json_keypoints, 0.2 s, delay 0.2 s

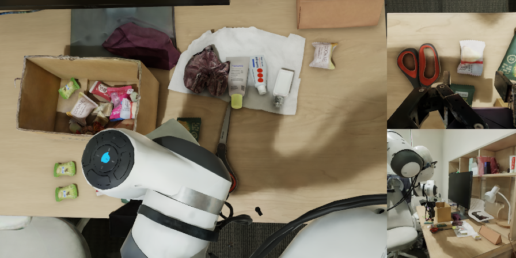R 533 283 77, -2 -2 -100, 17 99 -3, 60. Camera 469 132 868, 19 12 -97, -14 -98 -15
{"arm": {"points": [535.4, 285.7, 197.3, 525.8, 243.2, 78.5, 539.3, 322.4, 76.2]}}

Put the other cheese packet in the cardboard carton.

{"arm": {"points": [526.4, 292.9, 189.9, 517.3, 253.3, 69.9, 534.8, 332.5, 69.9]}}
